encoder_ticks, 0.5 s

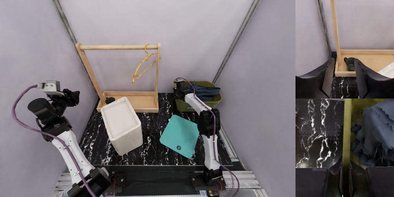R joints 13 131 116 -27 12 1, 594 -203 140, 77 -4 -64, 5 -99 12, 8. L joints 43 65 76 -3 43 -5, 326 450 457, 100 -1 9, -1 -100 -1, 38. Camera -115 55 869, 69 0 -73, -1 -100 -1
2195,3536,3372,1742,2189,2063,8,2541,2790,2908,2014,2542,1990,38

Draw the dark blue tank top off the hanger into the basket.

2193,3531,3372,1744,2173,2075,0,2541,2790,2908,2014,2542,1990,40
